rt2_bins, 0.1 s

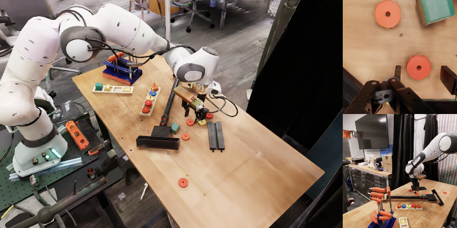R 588 -247 28, -23 -2 -97, -14 99 1, 53. Camera 82 -814 862, 39 56 -73, 82 -57 0

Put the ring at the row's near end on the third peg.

0 128 128 127 128 128 128 86
